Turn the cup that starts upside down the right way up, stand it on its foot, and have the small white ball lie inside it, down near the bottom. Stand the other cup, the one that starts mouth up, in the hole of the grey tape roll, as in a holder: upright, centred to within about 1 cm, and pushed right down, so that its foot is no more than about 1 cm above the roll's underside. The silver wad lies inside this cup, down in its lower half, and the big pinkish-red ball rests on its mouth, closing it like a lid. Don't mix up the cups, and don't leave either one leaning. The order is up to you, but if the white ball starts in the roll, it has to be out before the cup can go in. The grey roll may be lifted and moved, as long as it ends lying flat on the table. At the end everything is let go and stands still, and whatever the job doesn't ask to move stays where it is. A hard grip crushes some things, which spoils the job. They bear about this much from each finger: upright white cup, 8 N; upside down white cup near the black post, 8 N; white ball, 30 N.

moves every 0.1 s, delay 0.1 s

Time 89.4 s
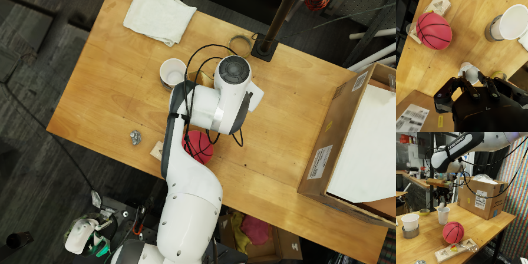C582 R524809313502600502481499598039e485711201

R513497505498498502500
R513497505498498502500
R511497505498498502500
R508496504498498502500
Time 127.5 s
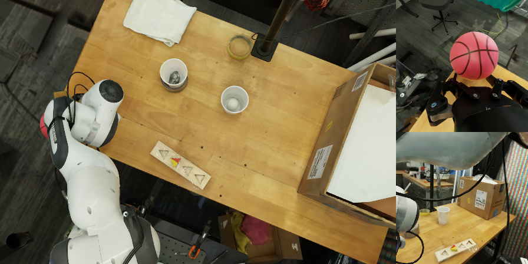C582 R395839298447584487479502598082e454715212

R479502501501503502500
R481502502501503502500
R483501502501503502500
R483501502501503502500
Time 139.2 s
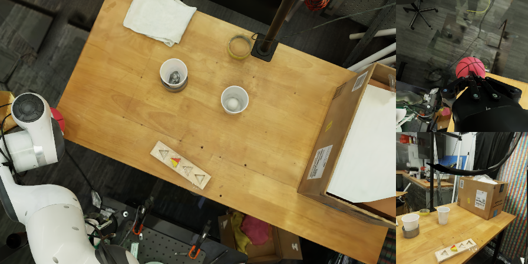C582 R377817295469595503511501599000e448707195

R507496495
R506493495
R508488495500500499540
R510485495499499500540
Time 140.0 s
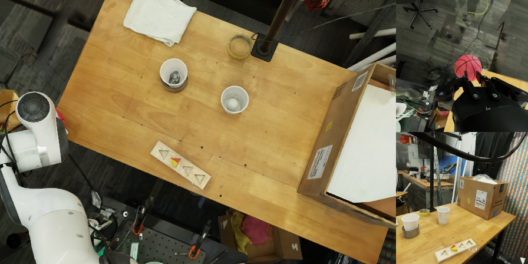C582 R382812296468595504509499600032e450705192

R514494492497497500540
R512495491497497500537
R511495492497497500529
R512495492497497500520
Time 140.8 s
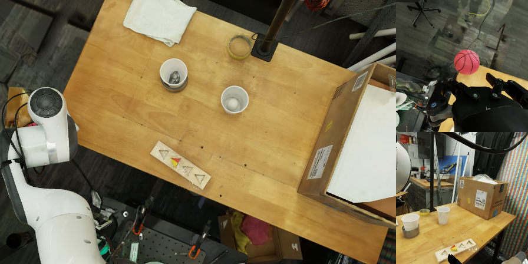C582 R388808297467594503505499600082e452704190

R505497492497498500500
R504498492
R503499492
R503499492
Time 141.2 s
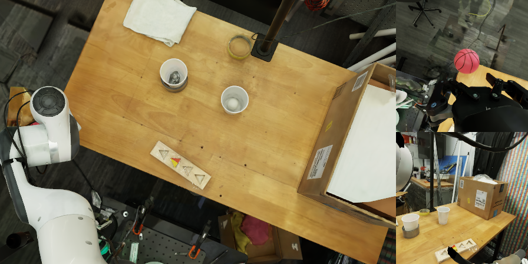C582 R389808297466594502504499600082e453704190

R503499492
R503499494
R502499496
R501499498
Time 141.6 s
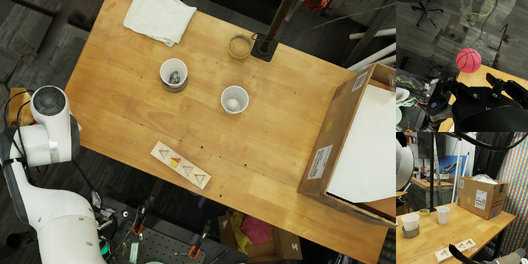C582 R390808295467594500504501600082e453704190

hold
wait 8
R498501502501498499500e499500501
R493501505504492498500e498502505
R485502510507483496500e495505512
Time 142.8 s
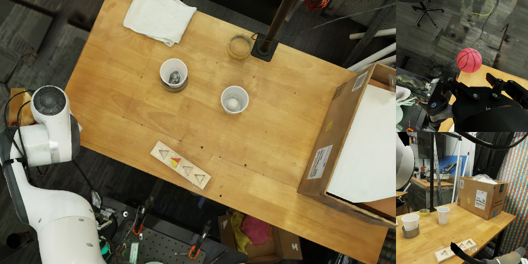C582 R390807294467594499502501600082e453704190

R474502517512472493500e492509520
R462501526516462491500e489514530
R452501535519454491500e488519540
R443499543521448492500e488524548
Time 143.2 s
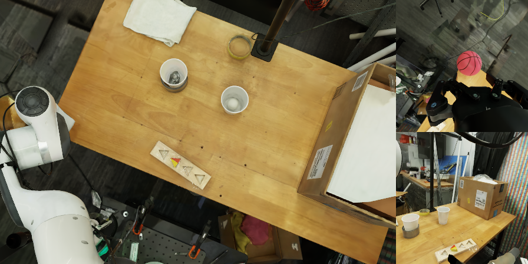C582 R383807296475597502468490594082e451705193

R437496550523444493500e489528554
R433489555525442494500e492532557
R432482558526442496500e495535557
R433473561527444497500e498537556
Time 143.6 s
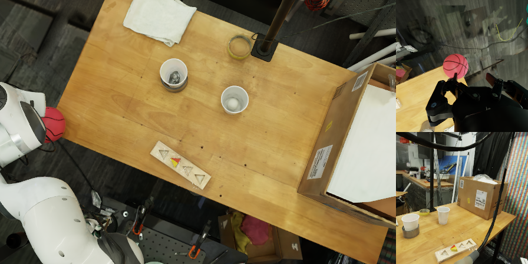C582 R366804305481598511420478556082e449711203

R438464563527447499500e501538554
R446458565527452500500e504538550
R456454564526458502500e506538546
R466454562524464502500e507536541
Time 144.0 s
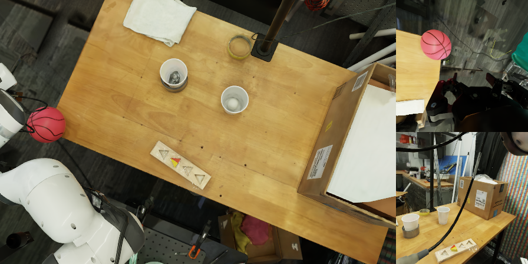C582 R352792319476594525403475501082e449718214

R474457557522471503500e507533536
R481464549518478503500e506529530
R485475537513486504500e504523523
R488485526508492504500e502518517
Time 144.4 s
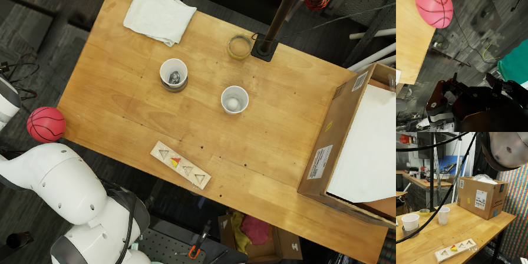C582 R348781331470589535406479473082e451723221

R490492518505496504500
R490494513503497504500
R491495511503498503500
R493495511503499503500
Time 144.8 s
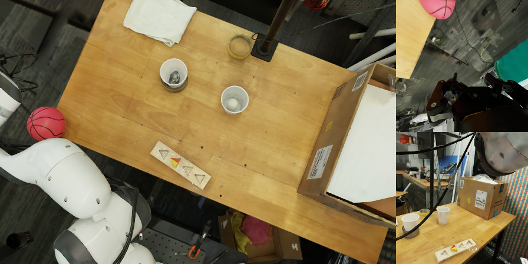C582 R347780332468588535407478469082e451726223

R494496511503500503500
R494497509502500503500
R496499507
R497500504
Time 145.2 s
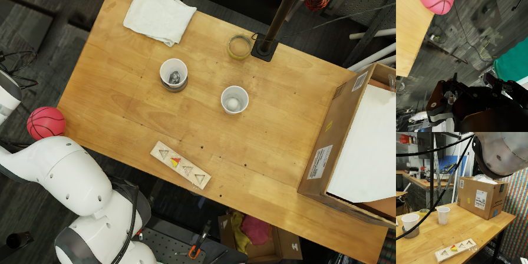C582 R346779334466587537408478468082e451727224

R499499501
hold
R500499498
hold
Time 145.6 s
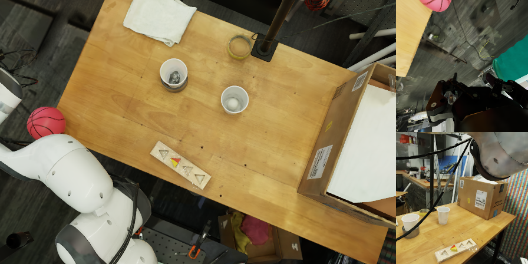C582 R345779335465586537408476468082e451728225

hold
R502500499
R502500499
R502500499
R502500499
R502500499
R501504497500499498500e500499499
R500517491499495493500e498502502
R498536482499489486500e495507505
R496558470497481478500e491514510
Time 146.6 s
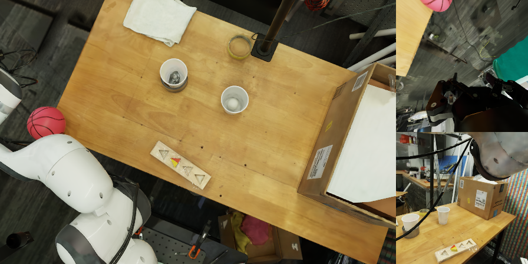C582 R345781335467587537408479466082e451728225

R495577460496473472500e486522514
R497591454494467466500e482530518
R502598450494461461500e478536520
R508599448493457457500e475542521
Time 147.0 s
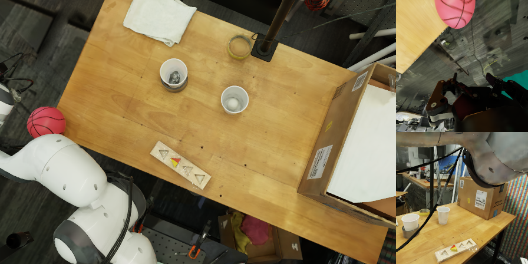C582 R346806321490596528420509441082e447734229

R514596449492454455500e472546520
R519588451491453453500e470549518
R523578456490453452500e468552515
R524566461490455451500e466554511
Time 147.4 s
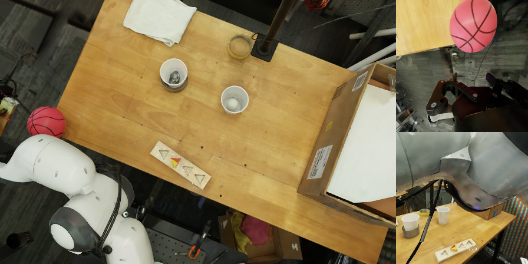C582 R353833306526593526466535413082e439746233

R523554465490457451500e466555508
R521542469490461452500e466555504
R517531471490466454500e467555500
R514521473491471456500e469553497
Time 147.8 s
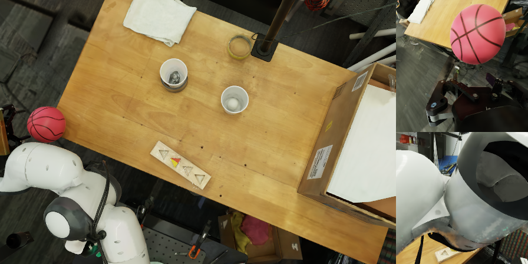C582 R360846299553576537516535407082e431759235

R511514474491476459500e471550495
R508508474492481463500e474546493
R506504475493486468500e477541492
R504502477493490473500e481535492
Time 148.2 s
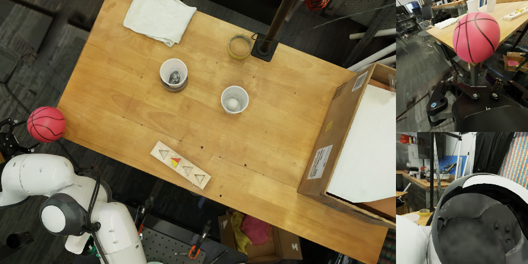C582 R363848292569552551549518415082e423771234

R503501480494494479500e485528492
R503501485494497485500e489521494
R502502490495499491500e493514496
R502502493496500494500
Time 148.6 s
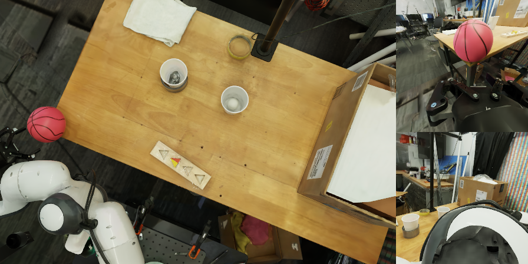C582 R364848288573540555558506419082e419778232

R502502495496501496500
R502502495496501496500
R501503495496501497500
R500503495497501497500
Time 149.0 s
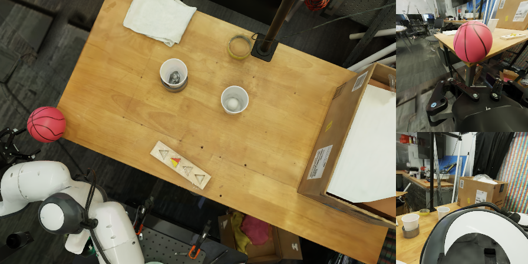C582 R364848287574539555559503419082e419779232

R499503496
R499502497
hold
hold
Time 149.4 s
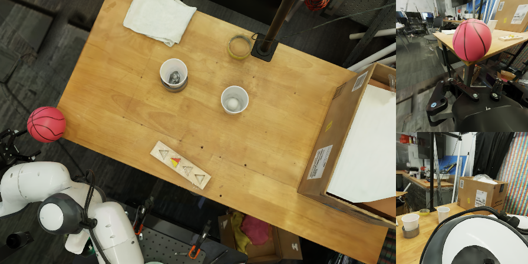C582 R364849286575538554558500419082e418781232

hold
R500499502
hold
hold
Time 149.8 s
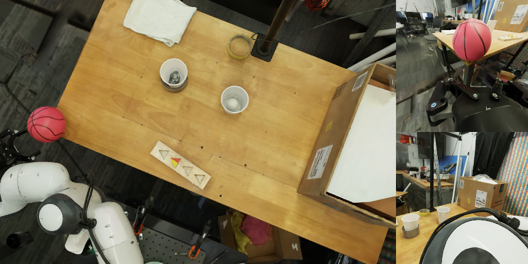C582 R364848286576538553558500418082e418781231

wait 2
R509497505505497495500
R518495510510494489500
R527493514514492483500
R532492516517490480500
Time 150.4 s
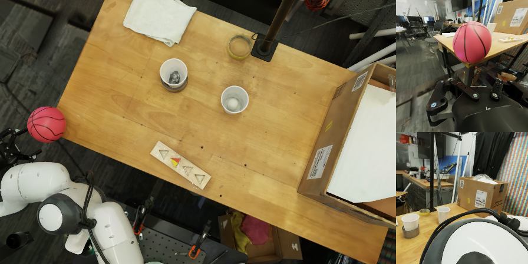C582 R366848288577532556559501419082e418782231

R529494516517491479500e498492499
R523496517516493479500e491496494
R520494516512499485500
R517491514509505490500
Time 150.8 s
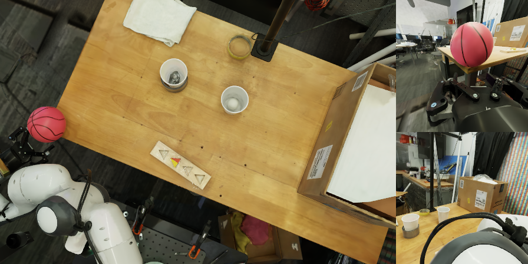C582 R375850292577509563563500423082e418783231

R516490513505510495500
R515491511503512498500
R515496508501512499500
R512502503500509499500e489502491
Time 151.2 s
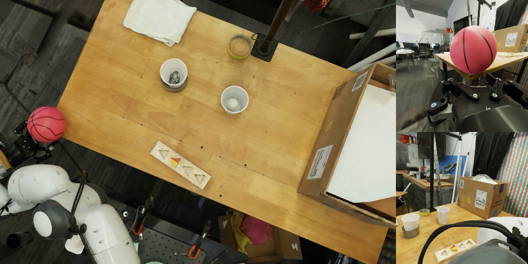C582 R379846297582501557557501418082e415785229

R511505500500508499500e489501492
R509505500500506499500
R507503502501505500500
R508503504500504501500
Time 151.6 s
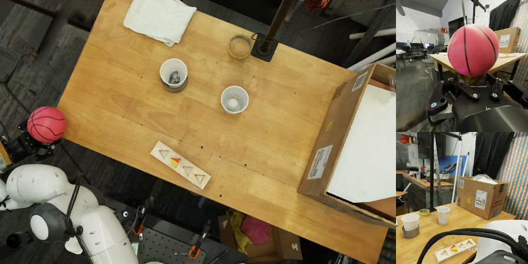C582 R382847297586500552552500414082e413785228

R510503505500504501500
R509504504
R507505503
R505506502
